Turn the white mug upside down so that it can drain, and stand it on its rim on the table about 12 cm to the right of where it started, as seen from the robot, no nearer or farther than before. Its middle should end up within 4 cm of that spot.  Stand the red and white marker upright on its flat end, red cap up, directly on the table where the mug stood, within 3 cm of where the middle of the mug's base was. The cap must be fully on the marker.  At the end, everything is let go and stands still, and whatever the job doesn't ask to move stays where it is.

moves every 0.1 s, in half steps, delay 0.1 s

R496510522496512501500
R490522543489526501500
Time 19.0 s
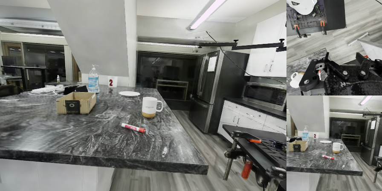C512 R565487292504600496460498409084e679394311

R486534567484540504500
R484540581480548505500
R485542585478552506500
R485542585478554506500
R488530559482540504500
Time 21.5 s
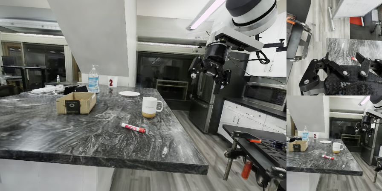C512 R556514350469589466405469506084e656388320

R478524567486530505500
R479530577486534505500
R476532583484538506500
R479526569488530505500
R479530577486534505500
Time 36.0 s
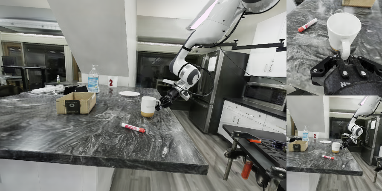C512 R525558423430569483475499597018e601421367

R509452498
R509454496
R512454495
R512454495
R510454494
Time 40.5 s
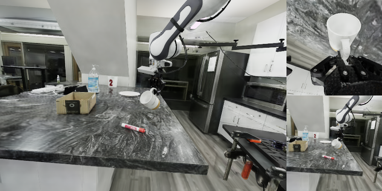C512 R525535430514597520438493578018e586418337

R475484531535484456490
R473484530535482456490
R474484528535482456490
R474488526535480456490
R475490524535480454490
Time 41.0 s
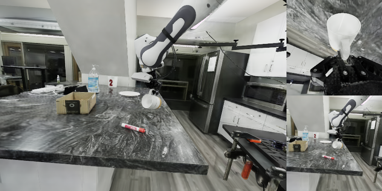C512 R524535433536585537430499571018e577429331

R476500520528484466490
R474506518520490480490
R477506517515492492490
R481500516512494495490
R482498512509496498490
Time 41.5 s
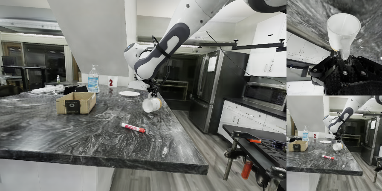C512 R523539435547574548426503567018e572440328

R481498509507496498490
R481496507506496500490
R482498505506496500490
R482500504504496499490
R481498503504496501490
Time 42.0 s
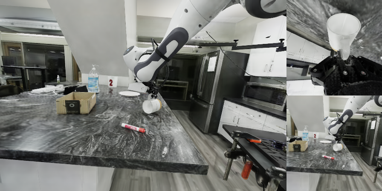C512 R523541436548573549426503567018e571442329

R481496503504494501490
R481494503504496501490
R481492503504496501490
R479492503504496501490
R479490503504496501490
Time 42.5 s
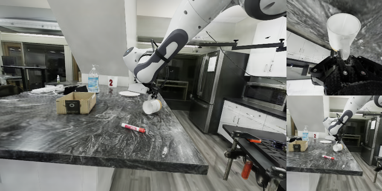C512 R523542436548573549426503567018e571443329

R483492502
R489494501
R496496501
hold
hold
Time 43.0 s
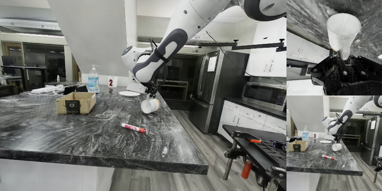C512 R521540436547572551425502566018e571443329

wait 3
R501506498
R501514498
R501516498
R501516498
R498512499499498502514
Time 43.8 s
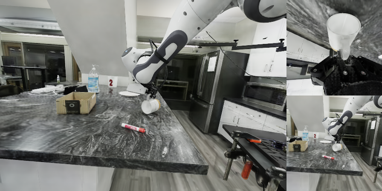C512 R521541437547572551425502566018e570444329

R496508499499498502511
R494506498499498502511
R496506499
R499508498
R501510498
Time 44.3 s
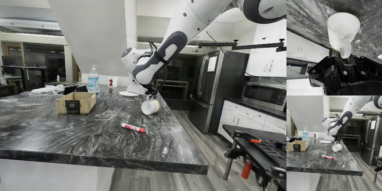C512 R521542437547571552425502566029e570445328

R501510498
R501510496
R503510497
R503508497
R503508497
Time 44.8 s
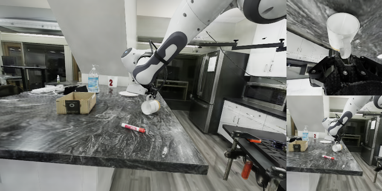C512 R521542437547571552424502565029e570445329

R497504487492502506500
R491502479487502511500
R486500469476502520500
R483496462463502529500
R486492461455500536500
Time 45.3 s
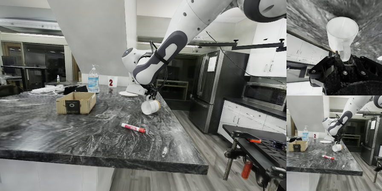C512 R519544435544575549425501566029e571443330

R490486462450498538500
R494486467448498540500
R496486470448498540500
R497488472450496540500
R497490474450496540500
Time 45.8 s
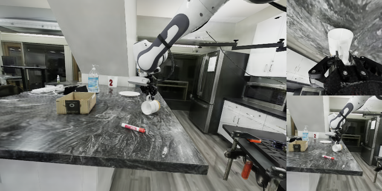C512 R517544432525593527425501566029e577432338

R497492472452496541500
R497490474452496541500
R498490477454496541500
R499490481454496541500
R500490484454496539500
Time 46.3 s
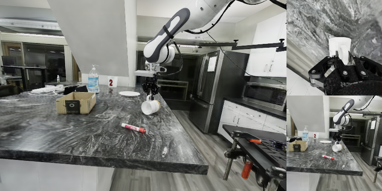C512 R515544430501600500425501566029e586425350

R502492486454496539500
R502490484452494539500
R500488485452494539500
R497488489452494541500
R495490495454496541500
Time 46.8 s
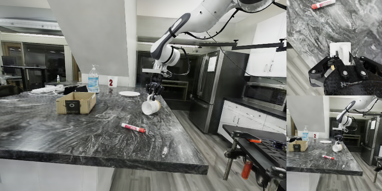C512 R517545429478594473424501565029e594425362

R494498500454496541500
R492506506456496542500
R490512508456496542500
R489514510456496542500
R487510511466496532500
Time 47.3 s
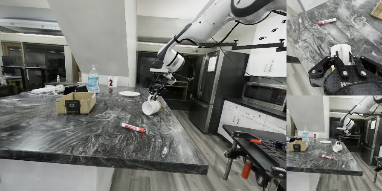C512 R518544428458576450424501565029e601430374

R487506511480496521500
R483500508490496514500
R485500502496496507500
R486500498496498507500
R490500499497498505500
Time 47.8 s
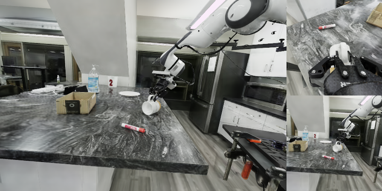C512 R517545429451566443424500565029e604437381

R496502501497498505500
hold
R503502503
R505502505
R505502503
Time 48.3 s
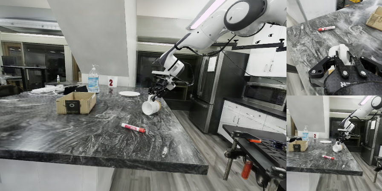C512 R516545429450564441423499564029e603439381

R504502501
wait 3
R507500506
R513498512
R511498511
R508500508
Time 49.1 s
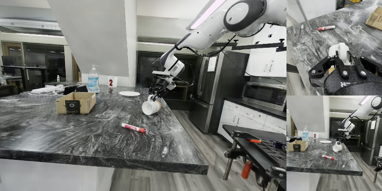C512 R517545430450564441423499564029e604439382

R503502503
R502504501
R500504500500500500471
R500504500500500500471
R500504500500500500474
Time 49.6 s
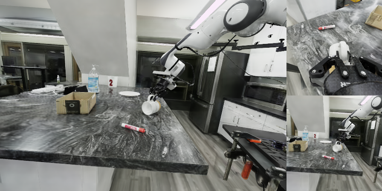C512 R518545431450564441423499564022e604439382

R500506500501500498482
R500506500501500498482
R500506500501500498482
R500506500
R500506500
R500506500
R500506500
R500488500
R500468500
R502454501514492495490
R504438501529486493490
R506432502542480491490
R507426498548476490490
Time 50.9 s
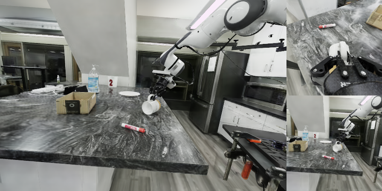C512 R518544432453568444421496561018e603437380

R513432489548474492490
R522440487550474493490
R528450487550474493490
R532456488550474493490
R535458487548474492490
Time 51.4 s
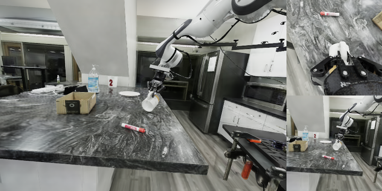C512 R516540434465586462412485545018e600428371

R535456487548474492490
R535456487548474492490
R535454487550474493490
R535454487550474493490
R535454487550474493490
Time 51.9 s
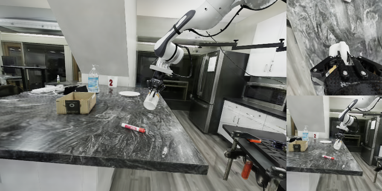C512 R518540435475596485406480526018e598420362

R537454487550474493490
R536454489548474492490
R536456489547474494490
R534458489547474494490
R532462490547474494490
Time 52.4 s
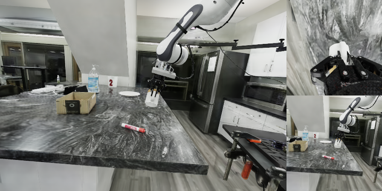C512 R520539435482598512402481504018e597414352

R530466489547474494490
R528470489547476494490
R525472490547476494490
R523478492549478497490
R518484495549478497490
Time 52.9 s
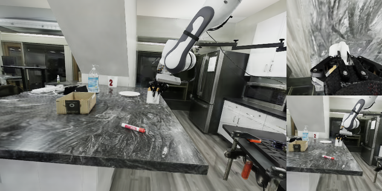C512 R524539435483591538402490482018e592413342

R515500498549476497490
R512512501549476495490
R509528505536484497490
R508534508523492500490
R505526512512496503490
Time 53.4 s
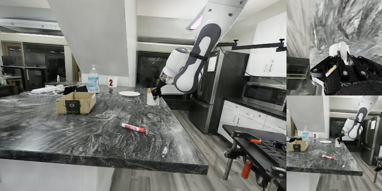C512 R525545433481580557406501467018e581422329

R504514518507500506490
R497502518504502507490
R492498514502502507490
R491496512502502509490
R491496510500502508490
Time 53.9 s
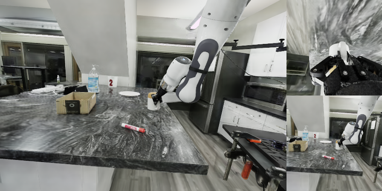C512 R527552434481578560406504466018e576430328

R491496510500502508490
R493496511500502508490
R491496510500502508490
R491490510499502510490
R492488508500502508490
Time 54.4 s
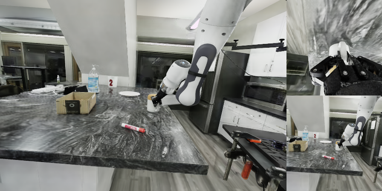C512 R527555434481577561406504465018e575433328

R494486507500502508490
R496486507498504508490
R497486505498504508490
R497486505498504506490
R497486505498502506490
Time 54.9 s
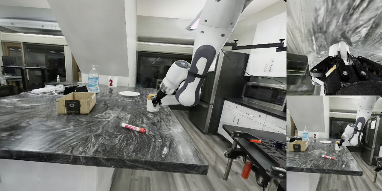C512 R526556435480577561406503466018e575433329

R498486501
R498486499
R499486498
R499488496
R501492496
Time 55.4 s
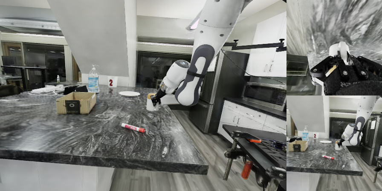C512 R526554435479577561406500467018e575433330

R505498495
R507502496
R509504496
R507502498
R504500499
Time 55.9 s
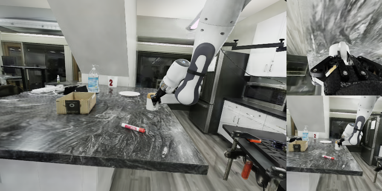C512 R526554435478577560406500466018e576432330

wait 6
R500508500
R500514500
R500516500
R499516502
R499514504502500501527
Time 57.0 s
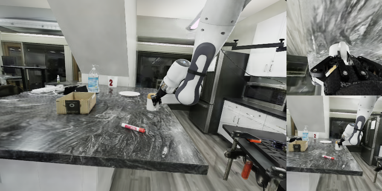C512 R526554434479577560406500466018e576431330

R500512506502500501527
R500510506502500501527
R498510506502500499526
R499512504502500499516
R499512504502500499508
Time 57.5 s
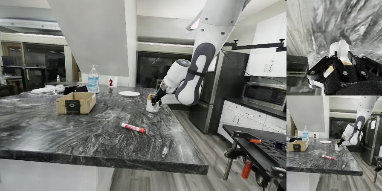C512 R526554434479577560406500466041e576432331

R499512504
R499510504
R497508503
R495504503
R496502501
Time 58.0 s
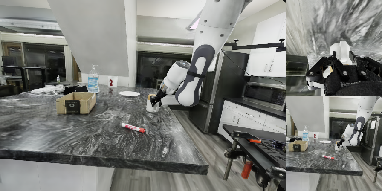C512 R526556435479577560406501466045e575433330

hold
hold
R504484486499502502516
R507470473499502502516
R506458446498498499513
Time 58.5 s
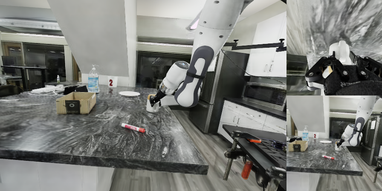C512 R525555435479576561406501466052e575433329

R505452419496494499500
R507452406492492498500
R505458396491484495500
R504464393489478493500
R502468391488472492500
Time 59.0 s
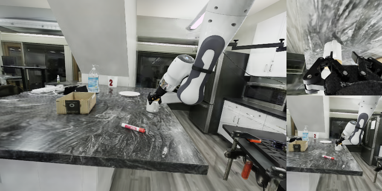C512 R522549423475576560408501461061e577428321

R506474415489476493500
R501478411488474492500
R494482407488472491500
R487486395488468491500
R490490406488472492500
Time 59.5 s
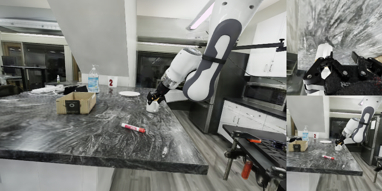C512 R518545410470578555414503449061e582421316

R489494404488472492500
R487496403488470491500
R481498395488468491500
R487496411489472493500
R485500409488470491500
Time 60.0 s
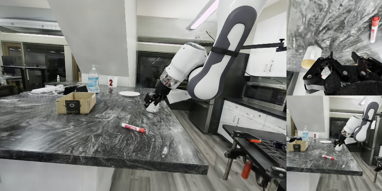C512 R512545395464581547423503436061e585417315

R484504407488468491500
R479506401489464489500
R486504422490472491500
R485504432490470491500
R485506440490470491500
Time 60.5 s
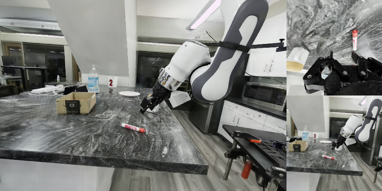C512 R507548380460583538435503424061e586415315

R484506446490470491500
R483502456492472492500
R485498463494476492500
R489500470494476492500
R493502473494478492500
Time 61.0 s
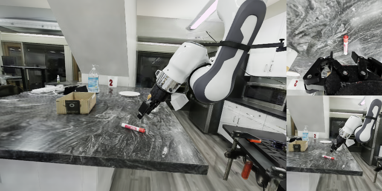C512 R503551373458586529446502416061e587414321

R495502480494478492500
R496502484496478493500
R496500484496476493500
R496498484496478493500
R497494487498484493500
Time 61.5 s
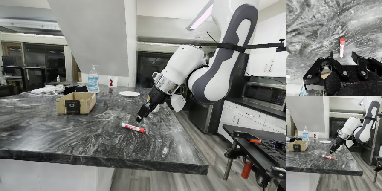C512 R501554370457587522455501411061e587415327

R500490492497488495500
R503488490499492496500
R503488488499492496500
R505488491499492496500
R505488491499492496500
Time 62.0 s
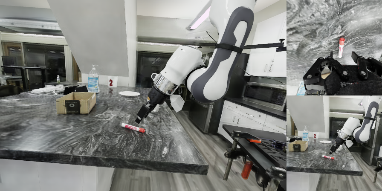C512 R501555369457588520458500409061e587415331

R505488495499494496500
R504488499
R504492499
R505498497
R505504495
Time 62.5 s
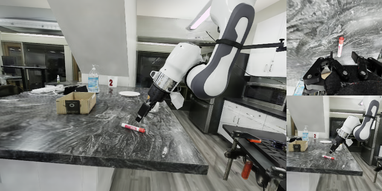C512 R501552369458589519461501408061e589413332

R505506495
R505506497
R504504499
hold
hold
